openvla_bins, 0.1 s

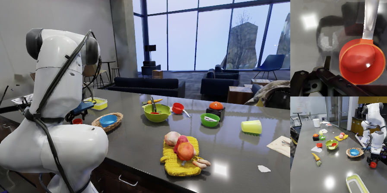R -483 185 1006, -12 88 45, -63 28 -72, 84. Camera 504, -6 -94 -33

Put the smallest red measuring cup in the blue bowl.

128 128 128 128 128 128 242
